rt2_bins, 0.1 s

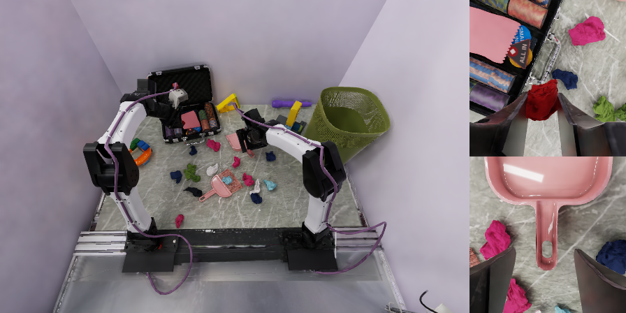R 393 -89 85, 47 16 -87, 32 -95 0, 64. L 461 224 181, 43 -57 -71, -78 -62 3, 30. Camera -122 7 858, 52 -3 -86, -2 -100 2

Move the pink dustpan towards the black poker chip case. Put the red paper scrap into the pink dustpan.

0 121 127 128 128 129 126 69 129 118 126 128 128 127 255
